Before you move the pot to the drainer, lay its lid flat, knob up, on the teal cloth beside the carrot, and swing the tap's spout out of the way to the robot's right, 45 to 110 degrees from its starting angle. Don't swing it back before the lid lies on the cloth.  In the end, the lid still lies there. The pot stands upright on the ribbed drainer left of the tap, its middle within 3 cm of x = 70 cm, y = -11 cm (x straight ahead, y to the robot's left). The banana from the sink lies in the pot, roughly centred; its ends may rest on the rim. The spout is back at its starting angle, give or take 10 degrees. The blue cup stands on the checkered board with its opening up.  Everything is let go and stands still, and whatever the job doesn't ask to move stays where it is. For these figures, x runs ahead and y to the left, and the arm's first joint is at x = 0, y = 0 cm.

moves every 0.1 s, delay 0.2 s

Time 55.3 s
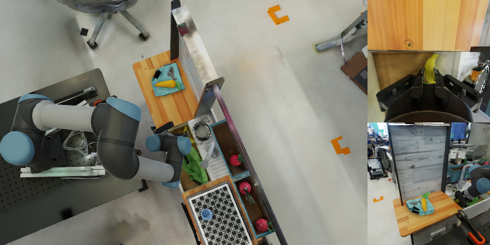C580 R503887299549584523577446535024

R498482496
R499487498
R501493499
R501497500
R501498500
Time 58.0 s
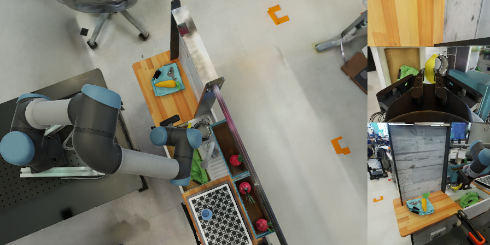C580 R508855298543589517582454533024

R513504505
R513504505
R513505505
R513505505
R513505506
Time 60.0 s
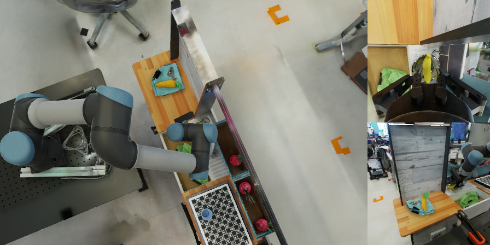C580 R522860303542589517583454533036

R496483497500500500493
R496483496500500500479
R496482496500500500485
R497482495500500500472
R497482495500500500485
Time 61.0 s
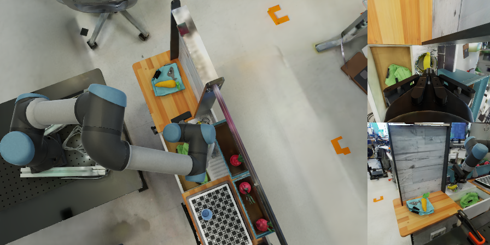C580 R519851301541589517583455534001

R501498500
R501499500
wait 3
R514469490499500496499
R539400469496498488499
R536407471496498488499
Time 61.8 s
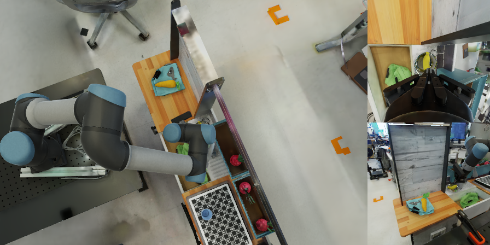C580 R520849300542589517582455534001

R537375462495496485499
R522396469496497488499
R518411474496498490499
R504475493498500497499
hold
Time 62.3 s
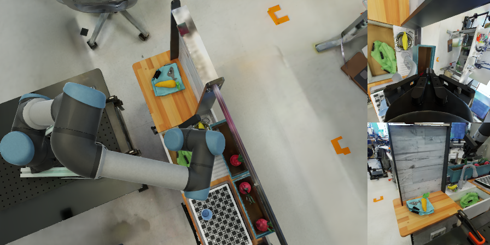C580 R534802286558580514571442540001

hold
hold
R503517487501500504499
R506551457504502512499
R505583431507504519499
R501578435507505518499
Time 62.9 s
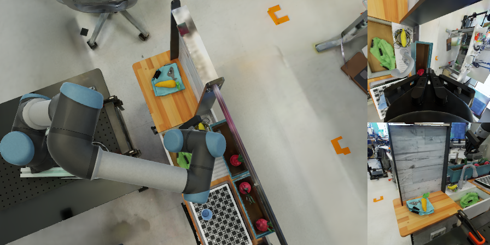C580 R535802283557581514572443540001

R498544465504503510499
R499514490501501503499
R500503500
R500503500
R499503500
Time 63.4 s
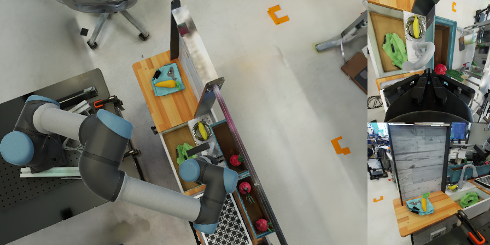C580 R536824264542589517583454533001

R499503500
R499502500
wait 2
R495501502
R490501504
R486500504
R486498504
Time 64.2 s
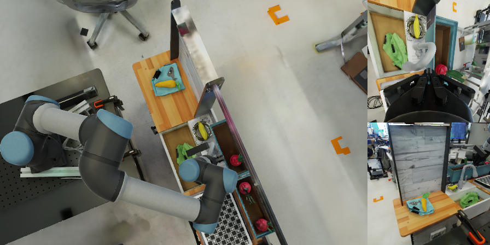C580 R535825265542589517583455533001

R486497503
R486496503
R486495503
R486495504
R487495505
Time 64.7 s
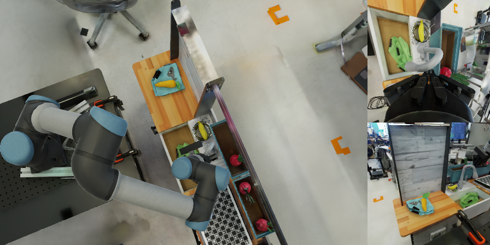C580 R528826266542589517583455533001

R487496506
R488496508
R488496509
R490495510
R490495511
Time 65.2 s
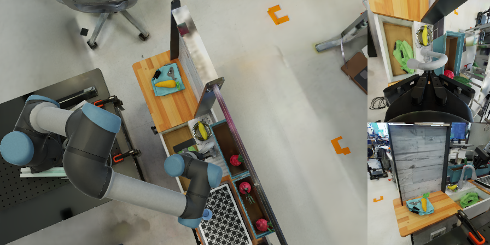C580 R522826269542589517583455533001

R491495512
R491496513
R495496508
R496496507
R496495507
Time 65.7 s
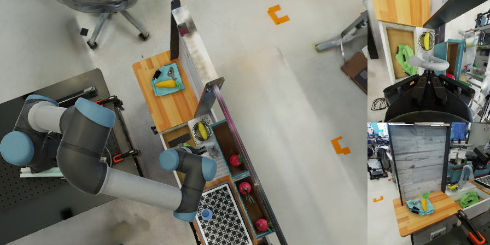C580 R518825274542589517583455533001

R496491504
R498487498
R499484493
R500484492
R500483492500500499540
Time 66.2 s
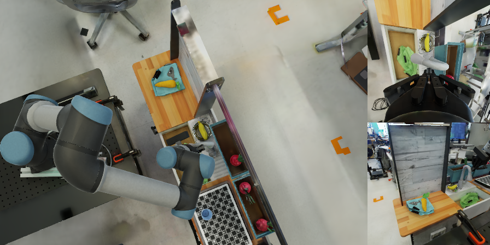C580 R516824275542589517583455533001

R500483492500500499540
R500483492500500499540
R500483492500500500540
R501487494500500499540
R501491497500500499540
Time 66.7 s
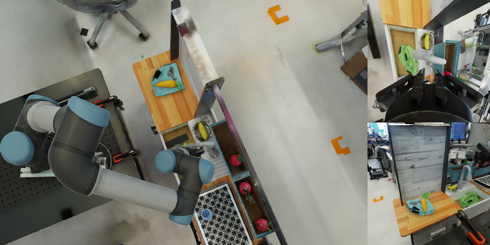C580 R515819271541589517583455533031

R501495499500500499536
R501495499500500499525
R501495499500500499513
R501496499
R501497500
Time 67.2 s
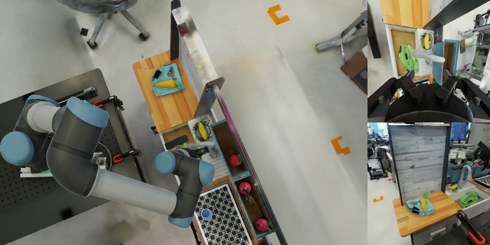C580 R515817270542589517583455533084

hold
hold
hold
hold
R485481488
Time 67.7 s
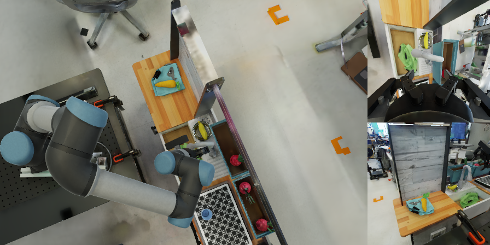C580 R515816270542589517583454533085

R455447470
R442434464
R461457478
R488488494
hold
R499502500
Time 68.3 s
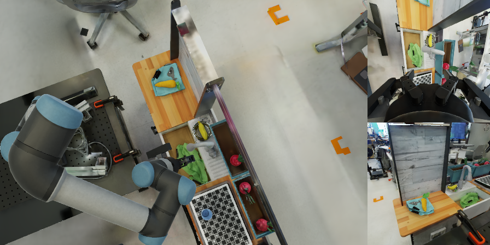C580 R500798260543589517582454533085

R499502500
R499502501
hold
hold
hold
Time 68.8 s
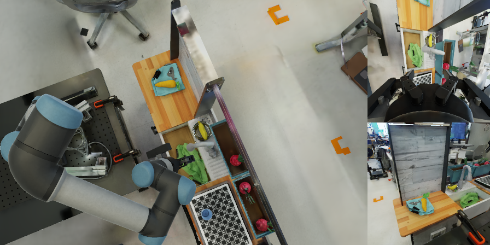C580 R500798260542589517582454533085

hold
hold
hold
hold
hold
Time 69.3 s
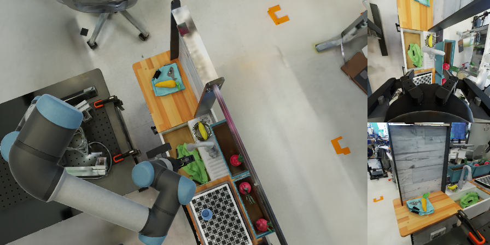C580 R500798261542589517582454533085

hold
hold
hold
hold
hold
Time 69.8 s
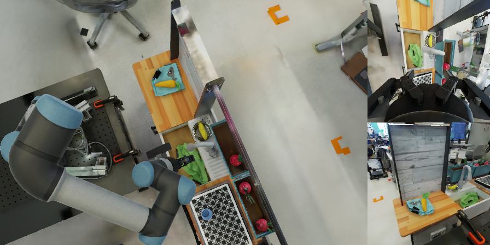C580 R500798261542589517583454533085

done
